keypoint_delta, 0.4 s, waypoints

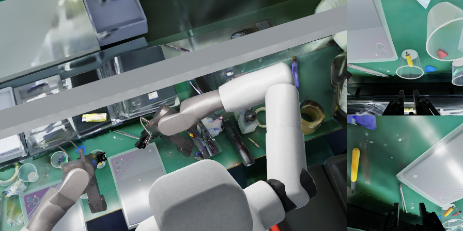R -113 1275 474, -39 91 13, -41 -5 -91, 37. L -258 1230 400, -5 86 50, -97 7 -22, 17. Camera 1329, 0 92 40, 100 0 0

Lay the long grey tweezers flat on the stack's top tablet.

R505503499498496509503502497 L500500500504500501496500499
